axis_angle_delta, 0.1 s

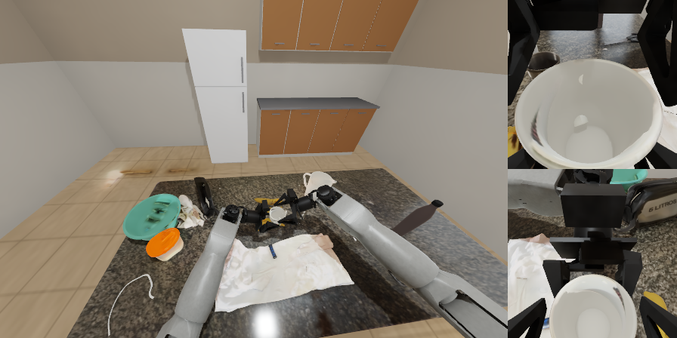R 509 -68 194, -5 89 -46, 100 5 0, 82. L 508 -59 138, 4 -95 -32, -100 -5 1, 64. Base. Camera 154 59 743, 77 -3 -64, -3 -100 1

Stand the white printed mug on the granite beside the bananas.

right position: 0.4 -2.3 1.4; rotation: 0.04 0.05 -1.00 0.4; gripper: 8.2
left position: 0.2 0.0 0.2; rotation: -0.10 -0.56 0.82 0.6; gripper: 5.8
base: 0.0 0.0 0.0
